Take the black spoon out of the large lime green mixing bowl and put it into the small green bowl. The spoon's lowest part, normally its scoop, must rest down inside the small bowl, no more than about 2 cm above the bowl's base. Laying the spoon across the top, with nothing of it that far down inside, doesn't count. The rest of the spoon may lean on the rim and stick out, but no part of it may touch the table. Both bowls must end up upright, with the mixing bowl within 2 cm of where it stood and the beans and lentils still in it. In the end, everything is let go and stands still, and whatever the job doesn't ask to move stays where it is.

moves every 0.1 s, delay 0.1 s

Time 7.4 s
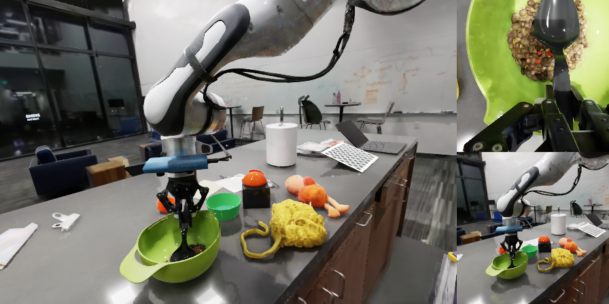C515 R469578366501598479400500495021e560458327

R502500499500499500480
R502500498
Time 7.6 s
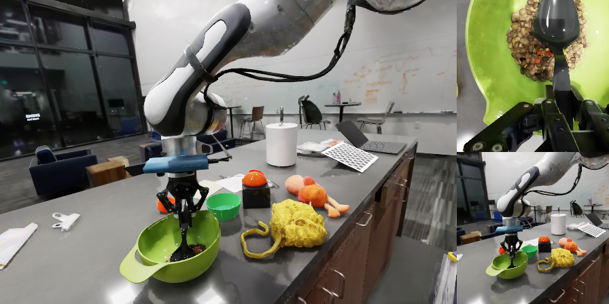C515 R469578366501598479400500495021e560458327

R502500499
R502500499
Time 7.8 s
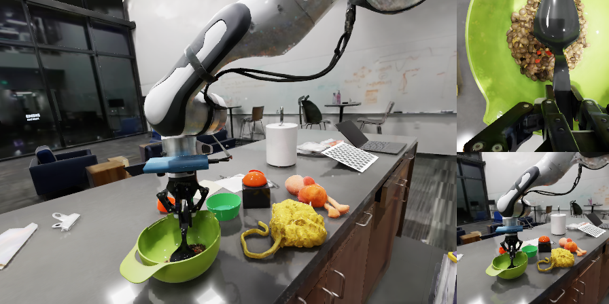C515 R469578366501598479400500494021e561458327

R502500499
R502500499
R502500499
R502500499
R502500499
R502500499
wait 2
R501486499
R501472499
R500450501500498500490
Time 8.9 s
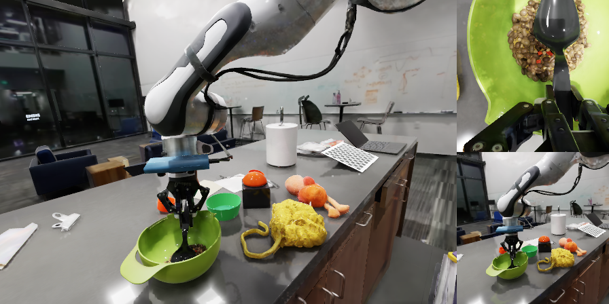C515 R470578366502598479400500494021e561457327

R498430504500496501490
R498422519500491501490
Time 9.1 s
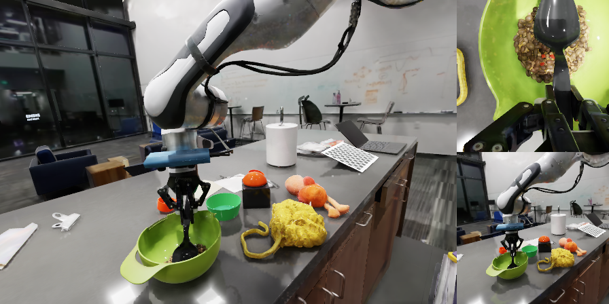C515 R471573365503598478400501493021e563456325

R499422532500487502490
R504442555500485501490
